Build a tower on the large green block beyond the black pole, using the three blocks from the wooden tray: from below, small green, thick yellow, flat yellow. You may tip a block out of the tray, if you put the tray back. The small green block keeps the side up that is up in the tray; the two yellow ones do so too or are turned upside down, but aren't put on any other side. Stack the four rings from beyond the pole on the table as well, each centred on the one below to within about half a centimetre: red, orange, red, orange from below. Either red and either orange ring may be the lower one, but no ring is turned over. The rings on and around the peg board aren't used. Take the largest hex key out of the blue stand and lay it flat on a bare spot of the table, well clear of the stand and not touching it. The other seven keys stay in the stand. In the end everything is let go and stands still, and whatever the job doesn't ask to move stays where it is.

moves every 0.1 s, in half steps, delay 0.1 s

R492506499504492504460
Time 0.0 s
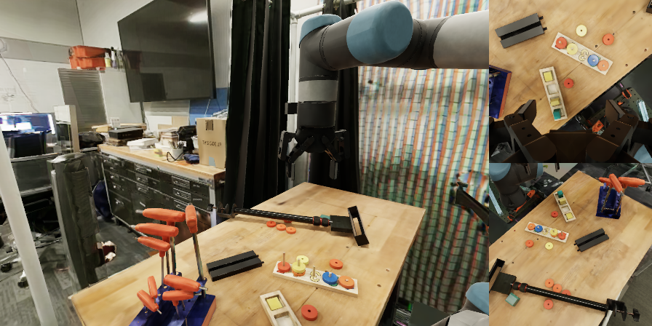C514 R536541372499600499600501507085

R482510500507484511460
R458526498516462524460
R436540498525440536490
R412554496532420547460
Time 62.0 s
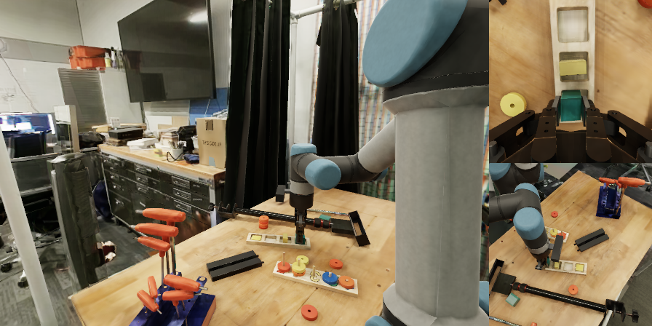C514 R544608427500600499523501597024

R553376557500518500490
R590392595502530500490
R621412625502540500490
R641442647502546500490
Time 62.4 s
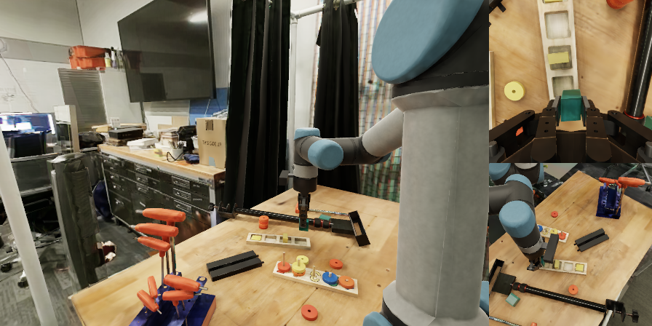C514 R549596432500600499529501596024

R654464659502552500490
R645488650500548500490
R634504637500544500490
R605516606500534500490
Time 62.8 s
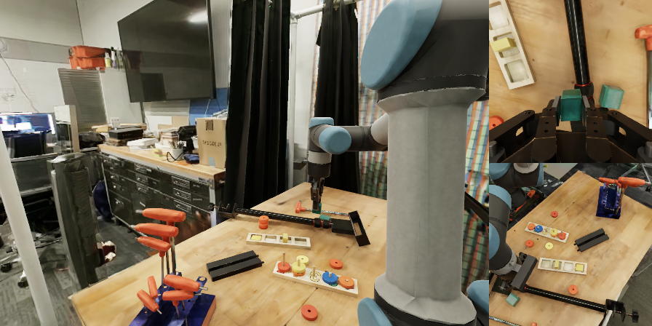C514 R566590450500600500547500588024

R581526580500526500490
R554522551500516500490
R533516531500510500490
R520508518
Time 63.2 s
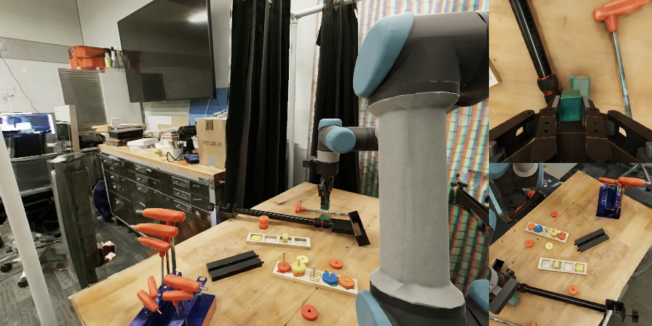C514 R576593461500600499557501582024

R511504511
R507500507
R506500505
R506498503
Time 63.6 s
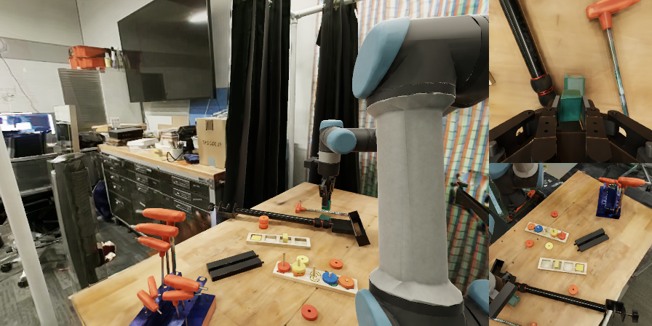C514 R578594462500600499558501581024

R504498502
hold
hold
hold
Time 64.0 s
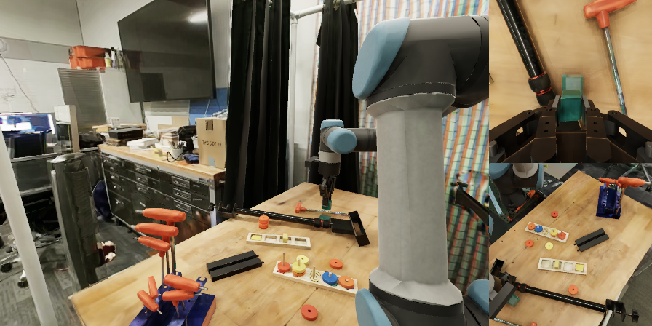C514 R578594462500600499559501581024

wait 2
R496516504
R493530507
R491542507
R491552507
R492550503
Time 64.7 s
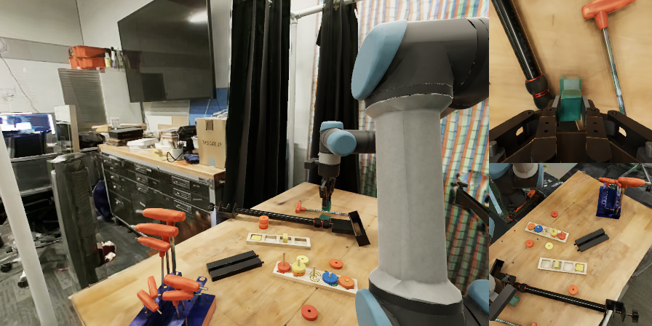C514 R578596464500600500559500581024

R492548499
R494538497
R494530495
R494522495
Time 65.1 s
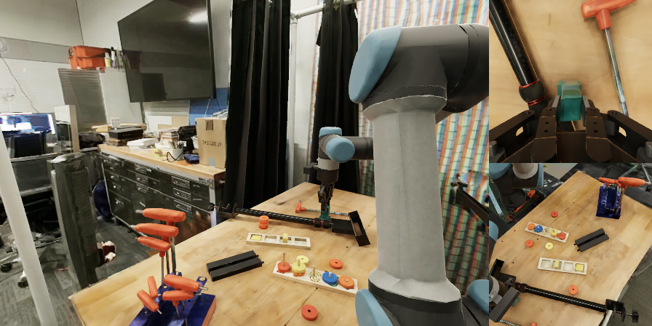C514 R578601464500600500559500581024

R494516495
R495512493
R495508493
R497506494
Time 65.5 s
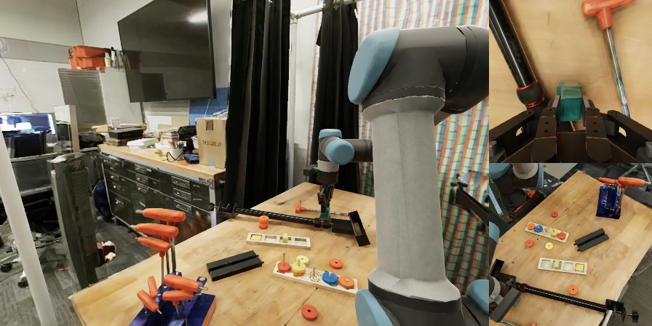C514 R578602464500600500559500581024

R496506496
R496504496
hold
hold
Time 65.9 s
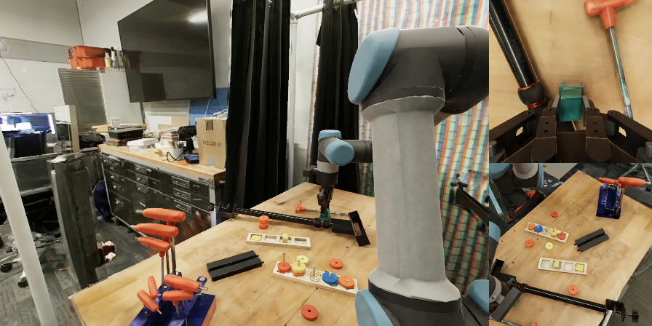C514 R577603464500600500559500581024

hold
hold
R500500500500502500523
R500500500500502500523
R500488500500502500523
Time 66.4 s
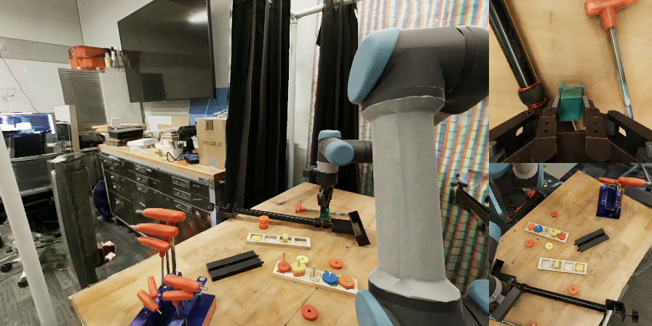C514 R577603464500600500559500581024

R500476500500502500523
R500456500500500500517
R502434502
R494438497
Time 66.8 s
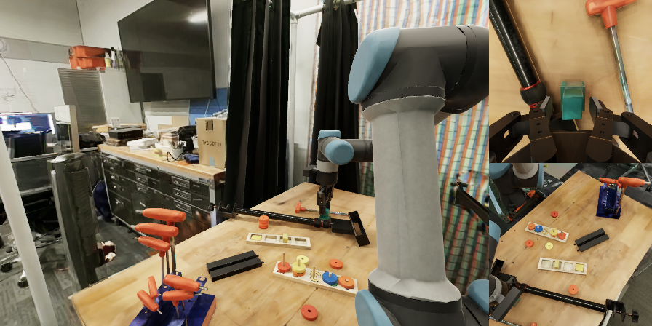C514 R577602463500600499559501580047

R487448493502496500500
R451464465502484500500
R419474440502474500500
R378482409502460500500
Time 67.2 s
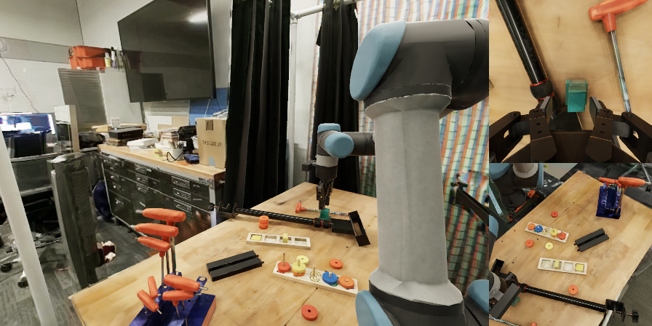C514 R575597461500600499558501582047

R346486386502450500500
R327488370502444500500
R318490363502440500500
R331500370502444500500
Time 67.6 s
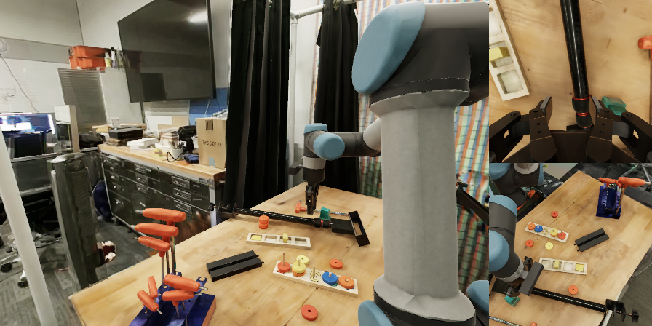C514 R558596449500600499542501591047

R348512382502450500500
R382520409502462500500
R412526432502472500500
R445518459502482500500
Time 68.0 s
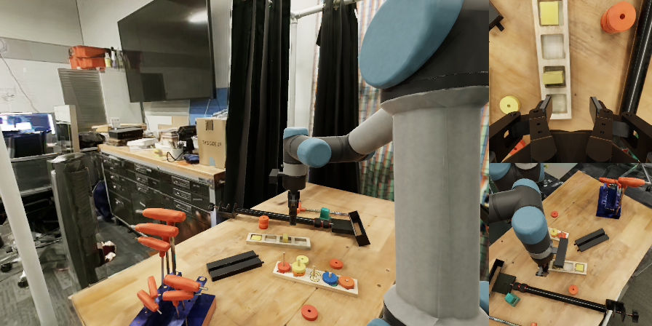C514 R539597435500600499522501598047

R468510477502488500500
R485504489502494500500
R492500495
hold
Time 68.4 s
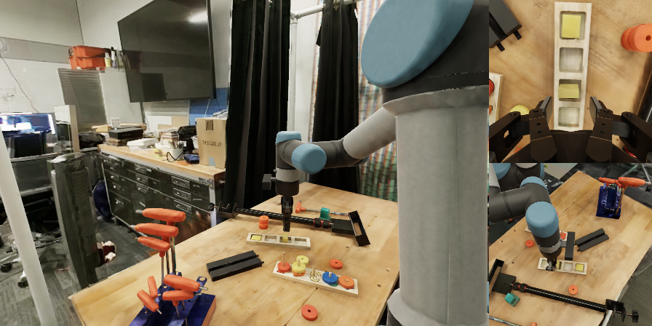C514 R534600431500600499516501599047

R500496502
R500496502
R502496502
R502496502
R502496502
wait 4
R496520498
R493540493
R493554493
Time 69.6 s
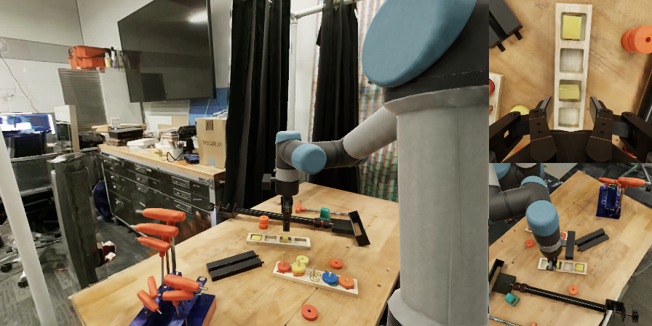C514 R534600431500600500515500599047

R493564493
R495558493
R496550496
R496536496
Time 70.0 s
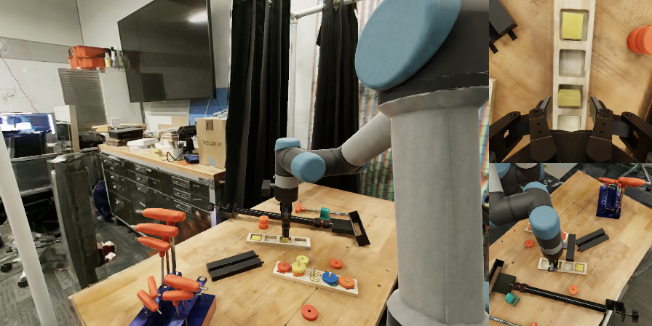C514 R533605430500600501516499599047

R496526496
R497518494
R497512494
R497510494
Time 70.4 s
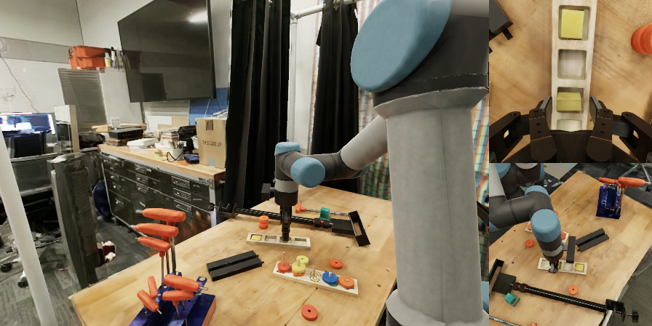C514 R533608430500600501516499599047

R499508494
R498508496
R498506496
R498504498
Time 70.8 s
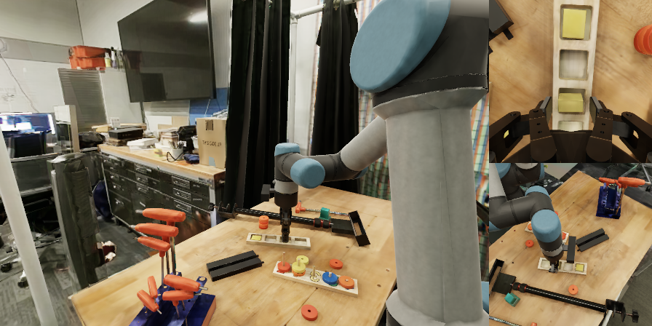C514 R533609430500600500515500599047

hold
hold
hold
hold
R502498502500500500460
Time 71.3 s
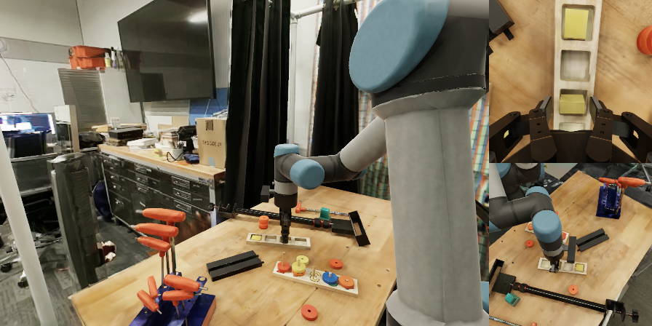C514 R533609430500600500515500599047

R502500502500500500460
R502498502500500500460
hold
R500496502500500500466
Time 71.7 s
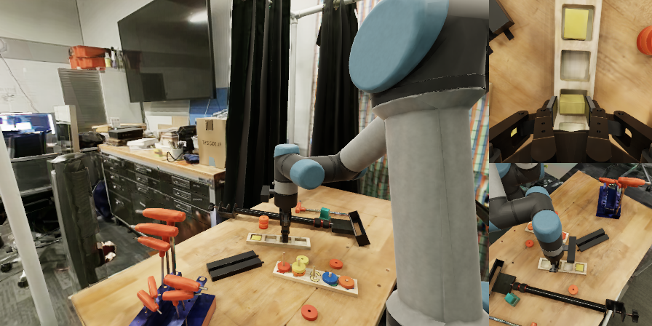C514 R533609430500600500515500599032

R500494502500500500471
R502466502500500500471
R504438502500502500471
R524400518500508500490
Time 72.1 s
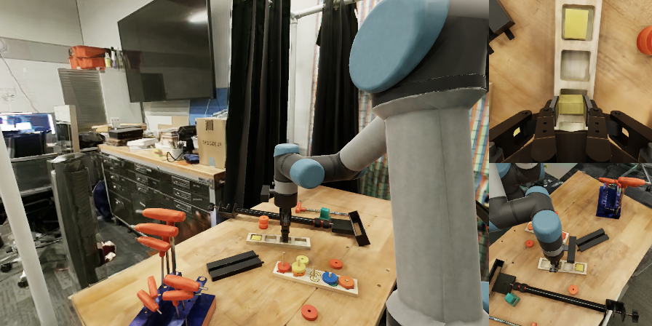C514 R533609429500600499515501599029

R545372532500514500490
R587372562502526500490
R623380585502536500490
R653410604502544500490
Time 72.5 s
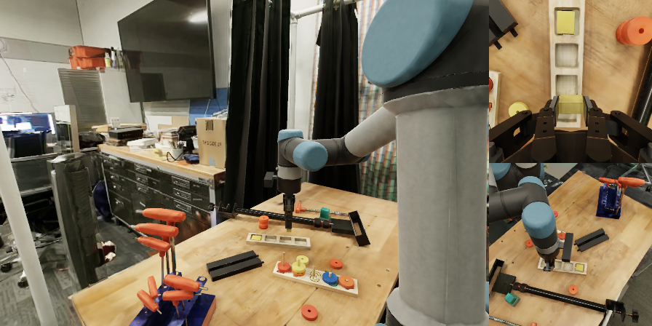C514 R537596433500600499520501598029

R674438618502550500490
R682462623502552500490
R686478623502554500490
R667490612500548500490
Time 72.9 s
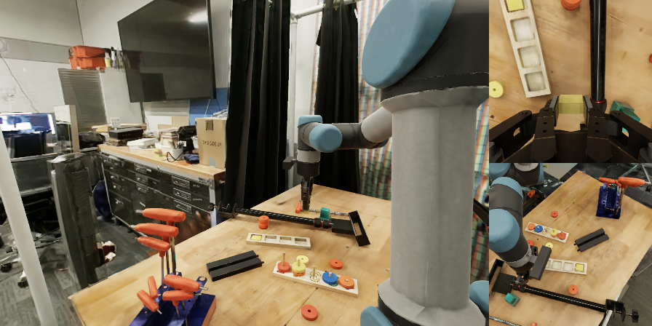C514 R556588446500600500539500592029

R650494598500544500490
R616498577500534500490
R587498558500526500490
R557498537500516500490
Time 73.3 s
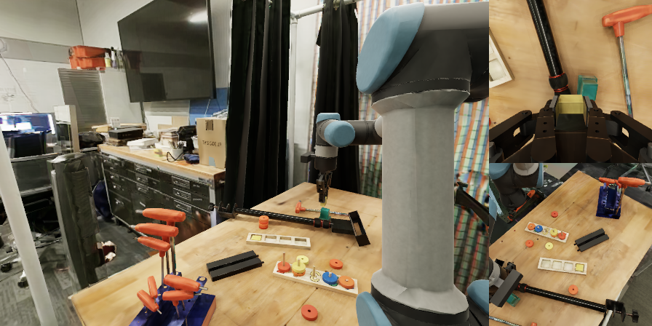C514 R574587458500600500555500584029

R534498523500510500490
R519498512
R509498507
R506498505
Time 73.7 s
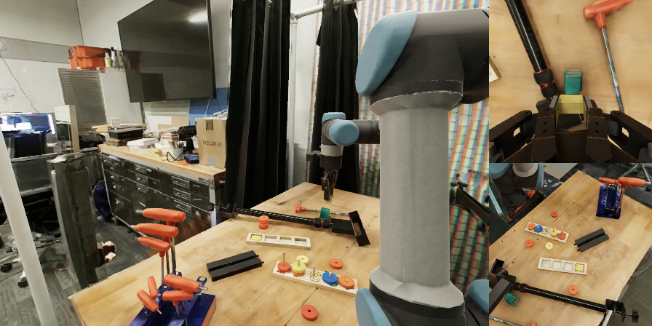C514 R579587461500600499559500581029

R504500502
R504500502
hold
hold
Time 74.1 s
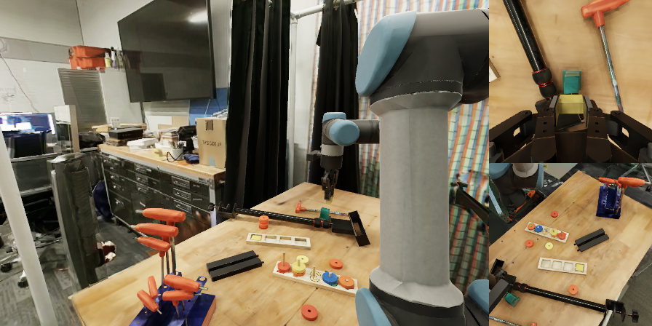C514 R580587462500600499560500580029

hold
R491512505
R485524511
R483534512
R481540512
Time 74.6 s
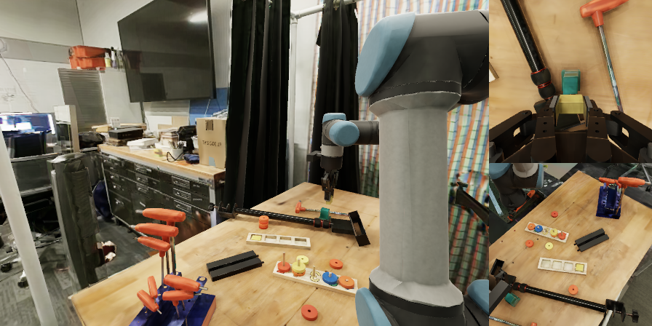C514 R580588462500600499560500580029

R483540509
R488538505
R490530501
R492524497
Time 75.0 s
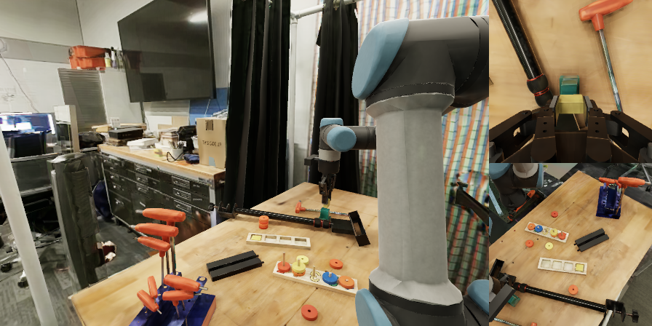C514 R578592464500600500560500580029

R494518495
R494512495
R494508495
R494506495
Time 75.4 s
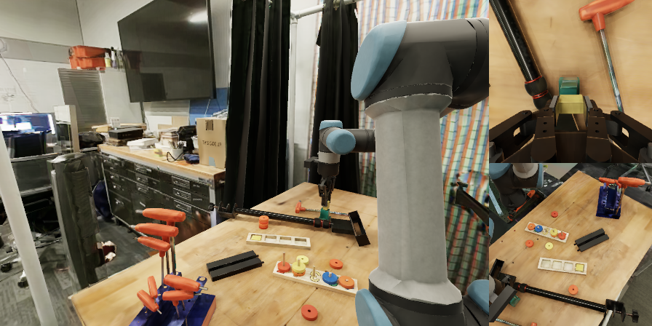C514 R578594464500600500560500580029

R494506495
R494504495
R496504498
R496502498
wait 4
R500502498500500502539
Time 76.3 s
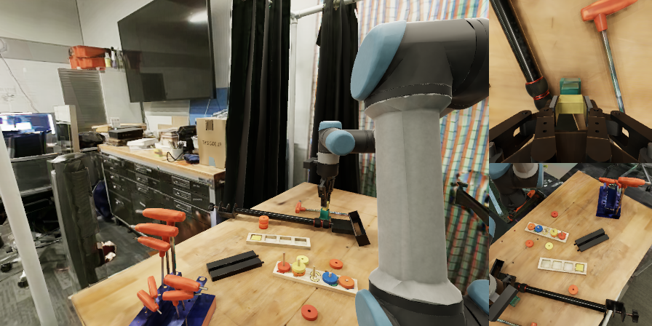C514 R577595464500600500560500580029

R500502498500500502539
R500490498500500502539
R500476498500500502539
R489446491502496504532
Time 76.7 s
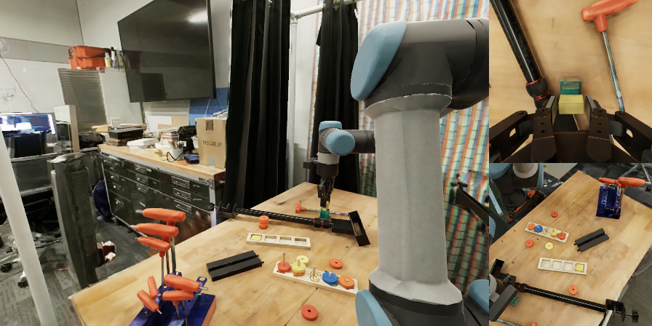C514 R577595464500600500560500580043

R479416484503494508518
R437416460512484523505
R399426437517474538500
R355452411525464553500
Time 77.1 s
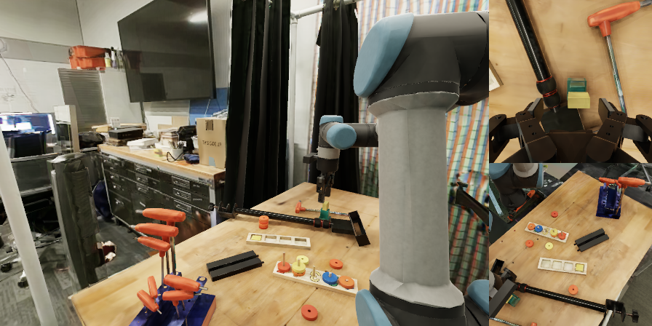C514 R574589461496600501557502582068

R323476390528456563500
R306518376532452569500
R297554369534450571500
R312578379532452567500
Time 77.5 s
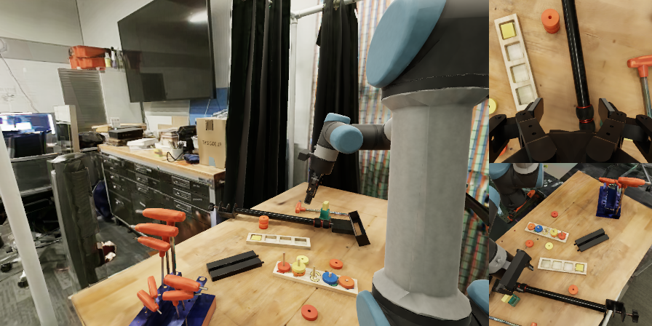C514 R555586449471596508542505591068

R329592388529456561500
R367580412524466548500
R402564433519474536500
R438542456512484523500
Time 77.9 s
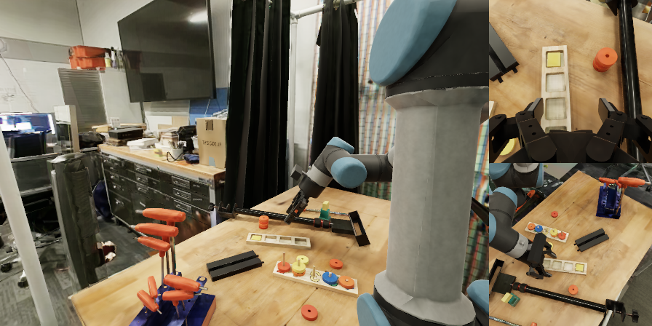C514 R534597436447584511524502597068

R464524475507490513500
R481512488503496506500
R490504495
R496500500
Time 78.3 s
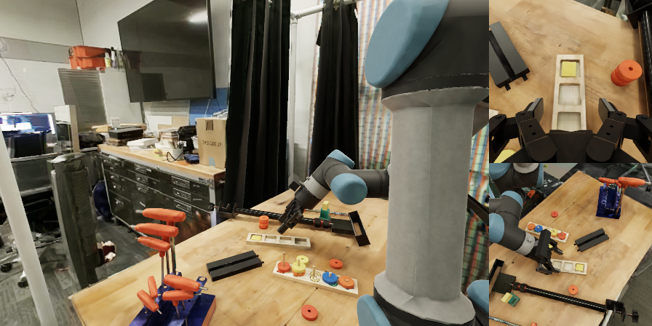C514 R528601432440579511519500598068

hold
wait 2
R500520498
R502544496
R502560496
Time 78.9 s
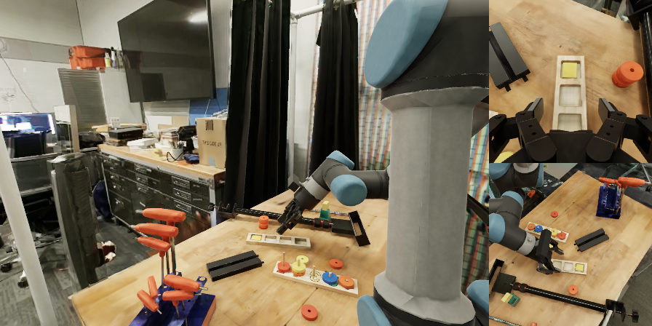C514 R528602432440579511519500598068

R502568496
R502560498
R502550500
R502534500
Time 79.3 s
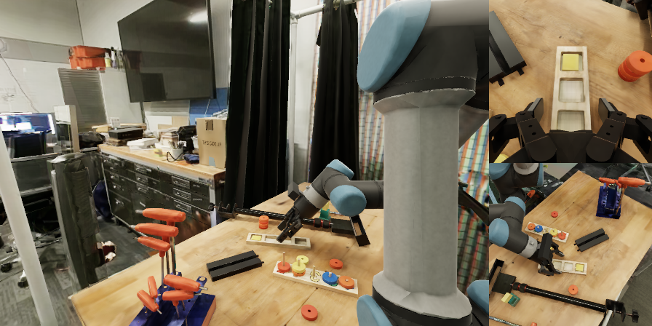C514 R528609431440579511519500598068

R502520500
R502510500
R502506500
hold
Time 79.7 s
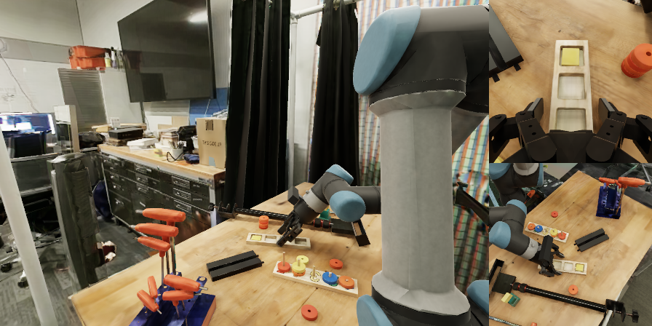C514 R528612431440579511519500598068

hold
hold
R502500500500500500460
R502500500500500500460
R502500500500500500460
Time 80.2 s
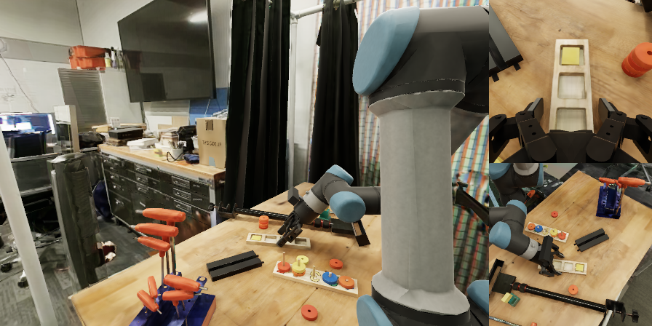C514 R528612431440579511519500598068

hold
R500496500500500498460
R502488498499500494460
R508470499496500480460
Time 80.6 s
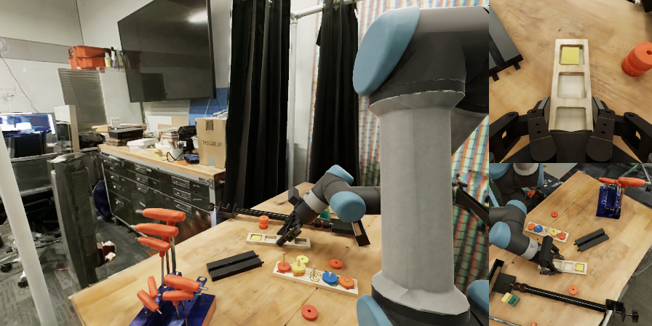C514 R528612431440579511519500598050

R512452497493500467460
R531426495491500445490
R547402492487500426490
R561394489484500410490
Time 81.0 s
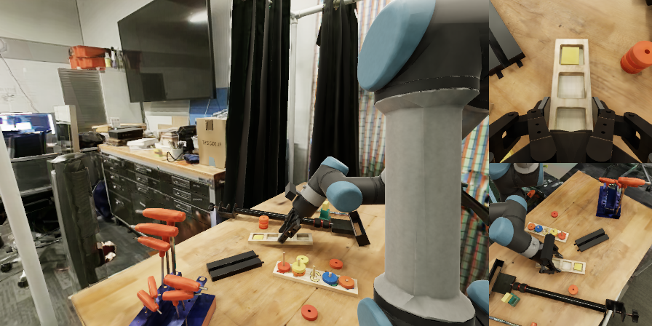C514 R530608431450586509519501598050

R572390486483500400490
R578396485482498394490
R582400485482498390490
R584410486482498390490
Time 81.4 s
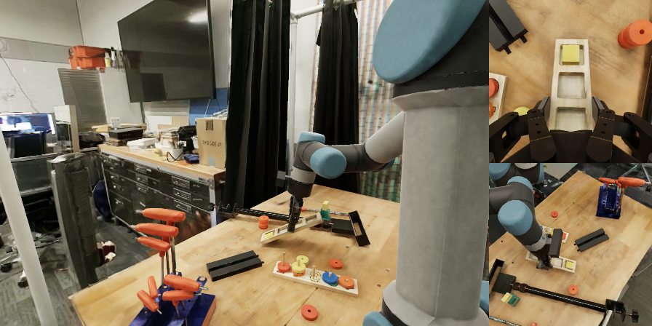C514 R538598429487599500519502598050

R583418488482498388490
R581432487482498388490
R579444489482498388490
R579462489482496388490
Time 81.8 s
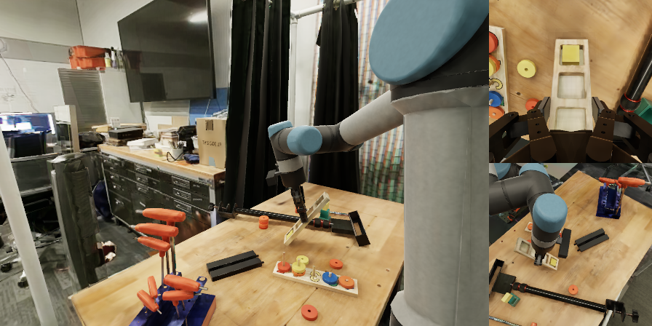C514 R549589426533594491520502598050

R577478491482496390490
R573492493482496394490
R567500494481496396490
R547508496483496404490
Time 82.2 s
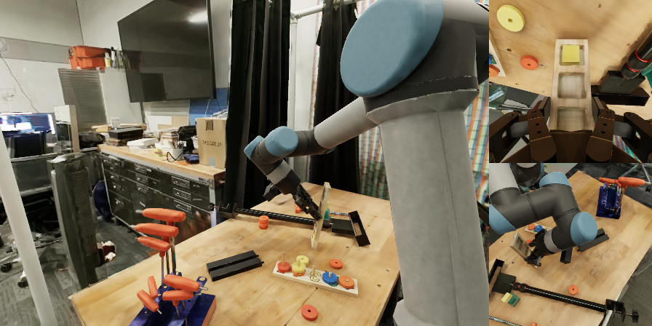C514 R559586424571569484521501598050

R528512501484496412490
R514514503487496423490
R504514504488496433490
R499514506491496445490
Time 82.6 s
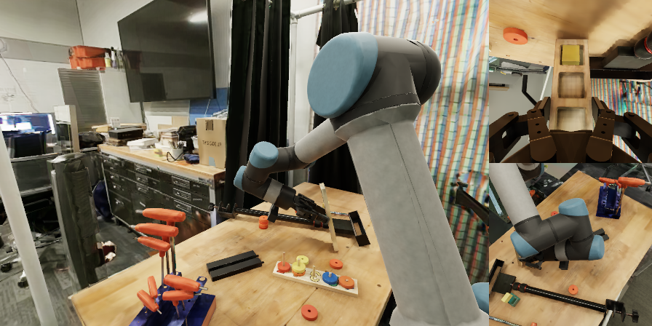C514 R564588424591536480521501598050

R495512506492496453490
R496510504495496465490
R496508504496498476490
R496504504499498484490
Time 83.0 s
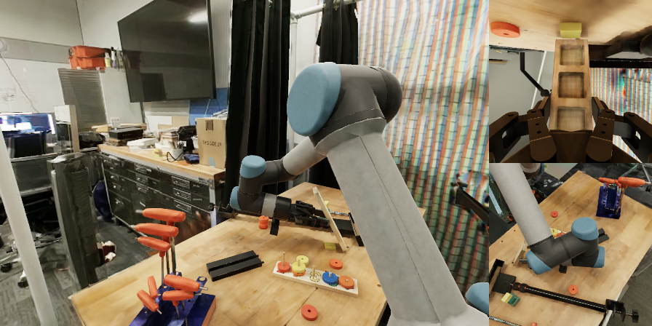C514 R565590424597516480520501598050

R496502504501498492490
R494500503
R494500503
R494500503
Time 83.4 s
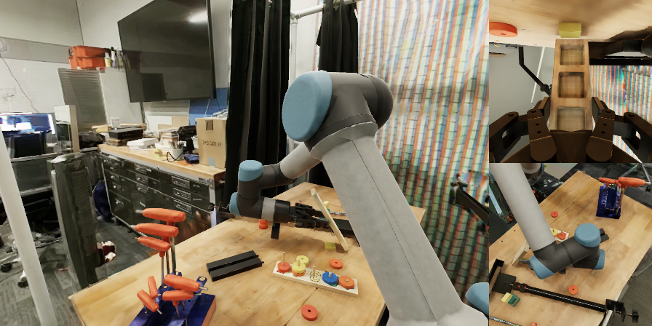C514 R565590424597511480520501598050

R496500502
hold
hold
hold
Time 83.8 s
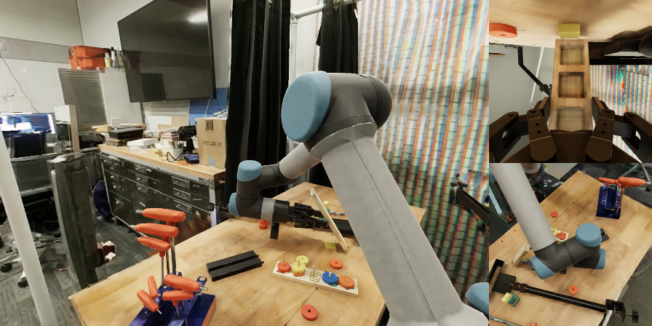C514 R564590424598511481519500598050

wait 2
R500490500
R500480500
R500466500501502508490
R500454500502502518490
R492448501507500537490
R482446502509500555490
R465456505515500578490
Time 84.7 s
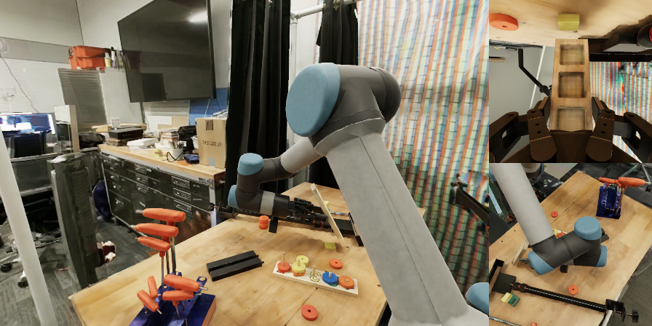C514 R563586424597518481519500598050

R451466510517500596490
R439480512520500608490
R428492516523500619490
R422506517525498623490
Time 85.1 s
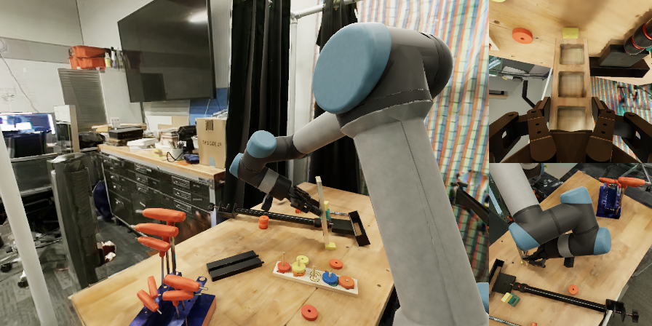C514 R558582425584552482520501598050

R418516519527498625490
R416532520527498625490
R416542520527498627490
R416558520527498627490
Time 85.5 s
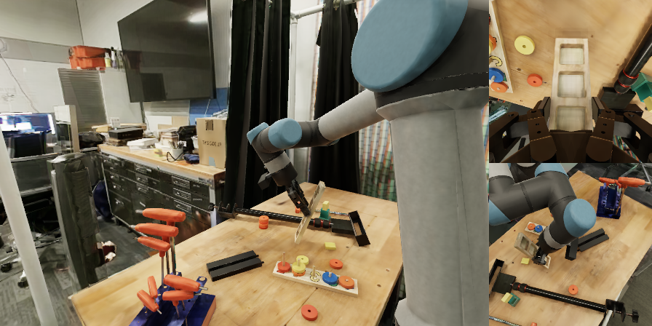C514 R549585427547588489520501598050

R416568520529498627490
R418578519527498623490
R420584519527498619490
R428584516524500609490
